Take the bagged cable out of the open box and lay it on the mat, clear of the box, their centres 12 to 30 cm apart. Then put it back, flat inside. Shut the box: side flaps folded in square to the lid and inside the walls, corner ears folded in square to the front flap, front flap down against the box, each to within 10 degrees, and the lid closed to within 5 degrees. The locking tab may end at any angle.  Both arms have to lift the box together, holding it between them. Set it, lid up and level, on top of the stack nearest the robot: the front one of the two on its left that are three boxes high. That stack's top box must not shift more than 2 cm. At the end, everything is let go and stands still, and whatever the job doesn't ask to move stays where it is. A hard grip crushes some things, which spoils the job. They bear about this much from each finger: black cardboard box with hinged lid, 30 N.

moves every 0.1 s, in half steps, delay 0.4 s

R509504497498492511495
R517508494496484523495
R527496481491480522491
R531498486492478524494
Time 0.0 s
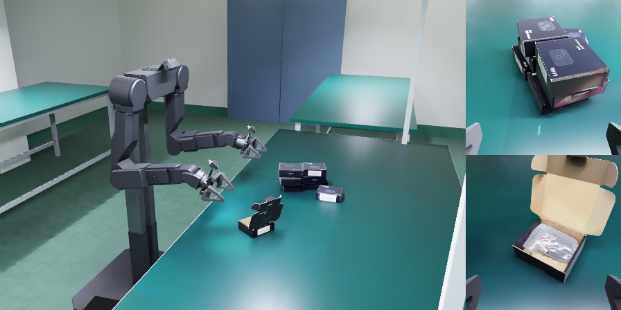C519 R493675633587536466463503407099e377673667 L534673741588535467465500406098e426672794

R529508491495478525491
R529508491495478525495
R527508488493480526491
R529508487495480525494
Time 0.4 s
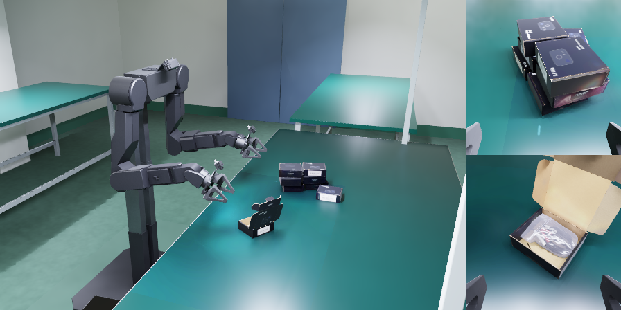C519 R495677631583549473472495404090e380672659 L534673741588535467465500406098e426672794

R528510490495480527492
R527510488493480528495
R527508488495478525491
R527510486495480527494
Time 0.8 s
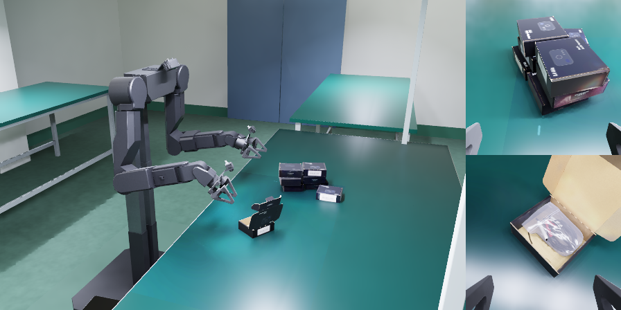C519 R499679630575564483488487402078e387668647 L534673741588535467465500406098e426672794

R524512485493482528495
R527512488495480527500
R526512488495478527500
R523512483493480528500
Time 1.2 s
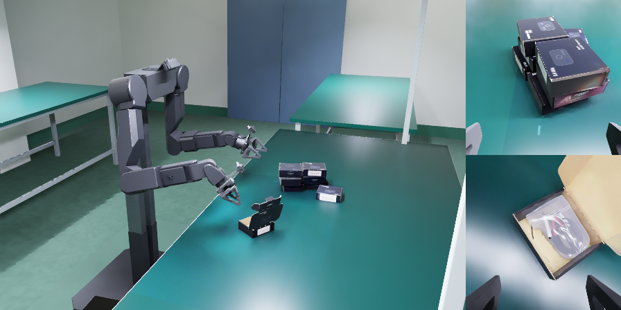C519 R503681628562577490506483402067e397663637 L534673741588535467465500406098e426672794

R521512482494482530495
R522514485496482529495
R524512485496482529495
R522514483494482530500e566440465
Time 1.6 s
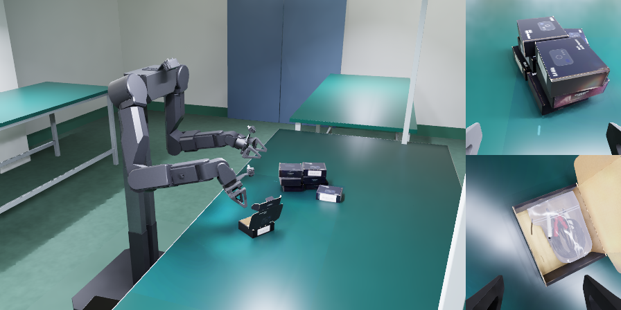C519 R508684626547588494524481405063e408657629 L534673741588535467465500406098e426672794

R522512485495484527500e561440469
R514512480492484524500
R512512485497490520500
R511512494498490518496
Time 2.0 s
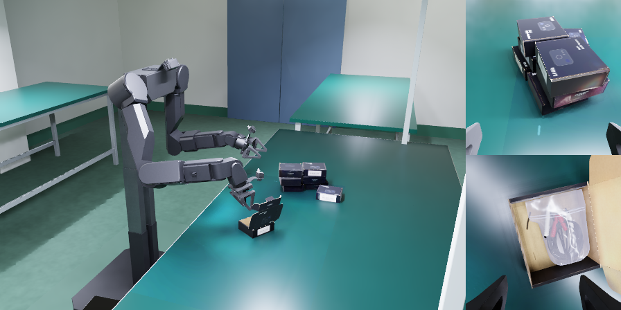C519 R512686624529596496540484410057e419649624 L534673741588535467465500406098e426672794

R515508501500488517496e547456493
R520506508500488517500e552452496
R515502499497490514500
R508502505501496508500
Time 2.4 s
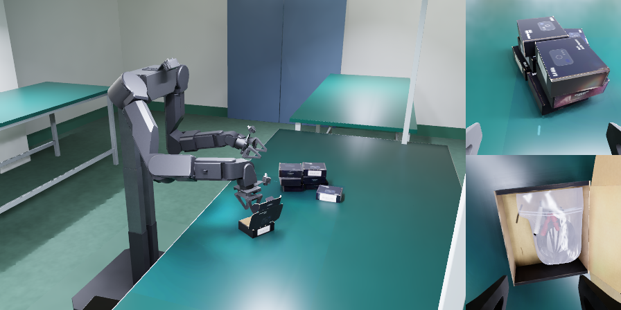C519 R514688620514599493550487415055e429639620 L534673741588535467465500406098e426672794

R504504511
R507502514
R509498514
R509496514
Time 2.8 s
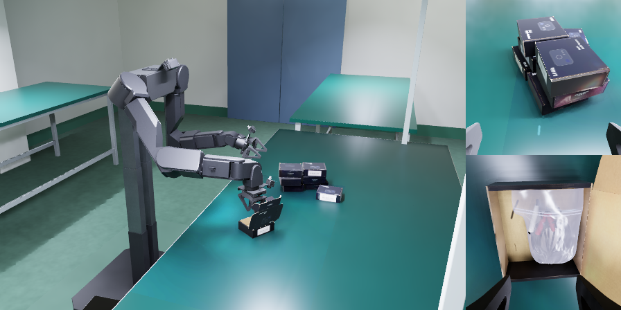C519 R516688618505600492557491418052e436632619 L534673741588535467465500406098e426672794

R509496512
R504498505
hold
hold
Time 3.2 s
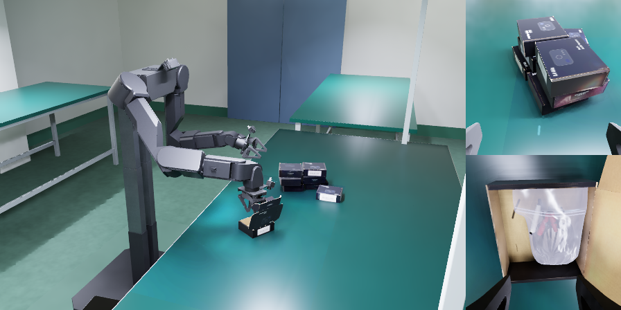C519 R516689619503600493557492418052e437632619 L534673741588535467465500406098e426672794

R499530498
R498556494
R489558493498500505500
R493550492
R501542491
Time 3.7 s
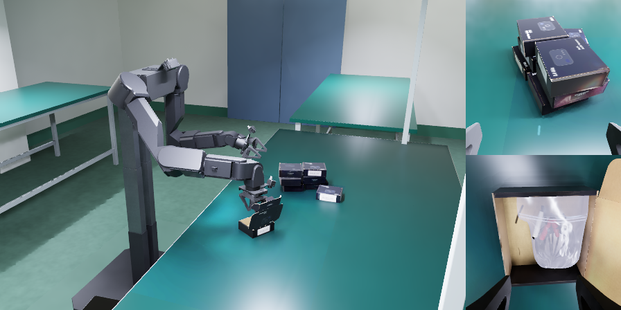C519 R517689620505600494558493419052e438632620 L534673741588535467465500406098e426672794

R499534492
R500522489499500503512
R501514485498500501512
R498518488499502503507
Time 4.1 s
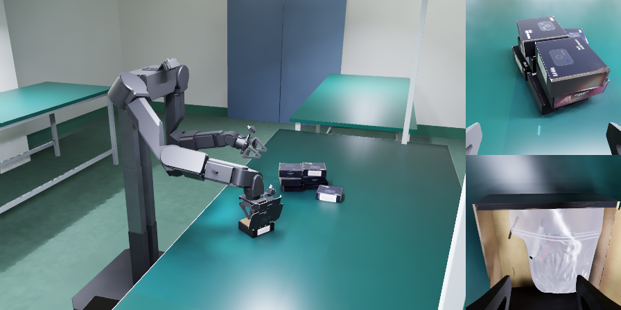C519 R517699619505600494558493419052e440632621 L534673741588535467465500406098e426672794

R493524494
R492522496
R489522500
R488524502
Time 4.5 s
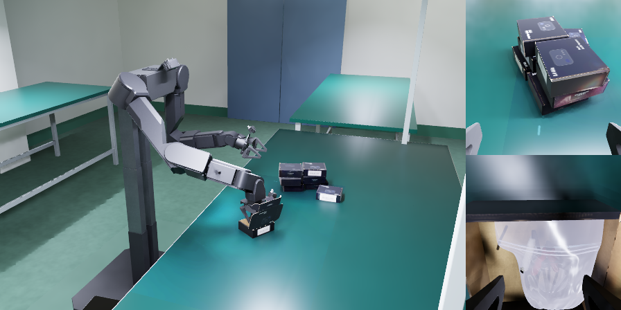C519 R518703618505600495558493419062e443629623 L534673741588535467465500406098e426672794

R485522506
R483520511
R485516510
R484518508
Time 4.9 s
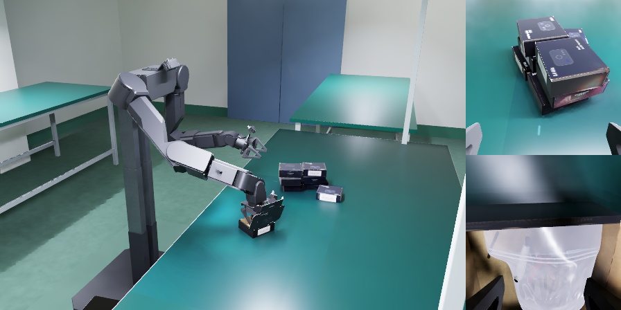C519 R519704617506600495558492419063e445628623 L534673741588535467465500406098e426672794

R486516503
R488512502
R488512502
R488512502
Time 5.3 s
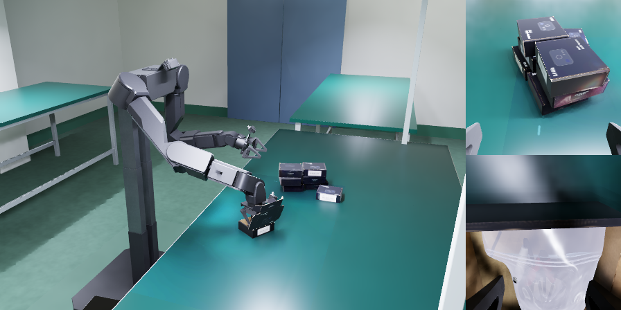C519 R518705618505600493558492419063e445629624 L534673741588535467465500406098e426672794

R490512502
R492510501
R492508501
R492508501501500502495
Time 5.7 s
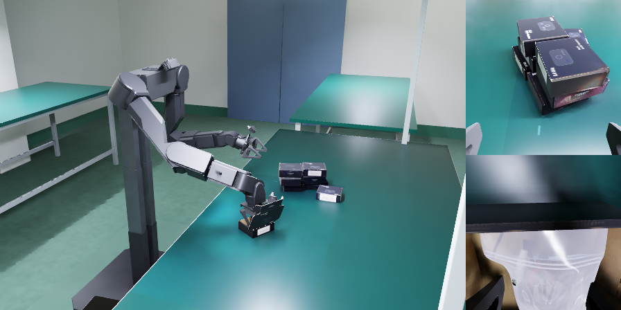C519 R518706618504600493558492419063e445629624 L534673741588535467465500406098e426672794

R492508501501500502495
R493508498500500500492
R495506498500500500492
R495506498500502500492
R497506497500502500492
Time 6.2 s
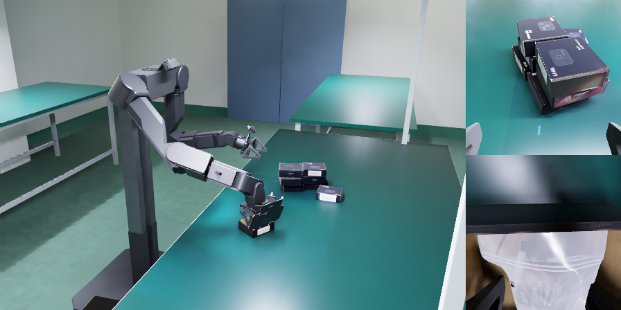C519 R518706619504600493559492419060e444630624 L534673741588535467465500406098e426672794

R495506498501502502495
R496504500501502502506
R497504497
R497504497
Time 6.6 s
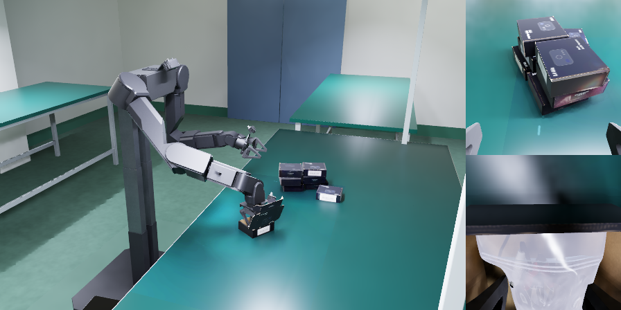C519 R518706619505600493559492420057e444630624 L534673741588535467465500406098e426672794

R496504495
R496506495
R496504495
R494504496
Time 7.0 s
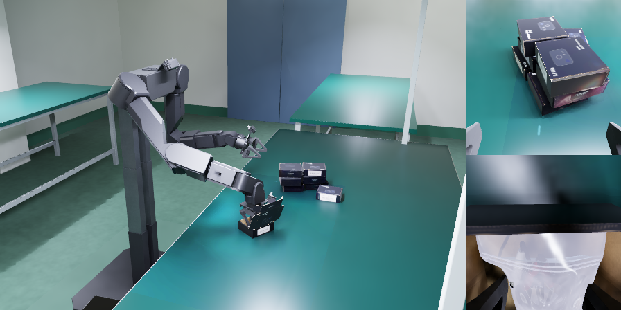C519 R518706619505600493559492420057e444630624 L534673741588535467465500406098e426672794

R496504495
R497504497
R498490494
R498476494
R505442496
R514410493
R499412479498500490500
R472434476500498487500
R461466476499500492500
R455484465
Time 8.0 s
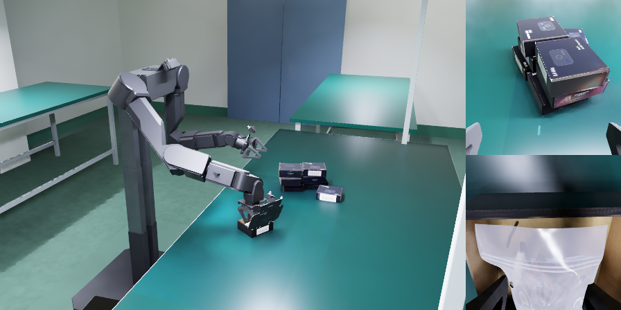C519 R515702620499600494558496419057e441632622 L534673741588535467465500406098e426672794

R462478465500500494500e451484459
R464476460498500494500e454476455
R452492439491500499500
R455506448
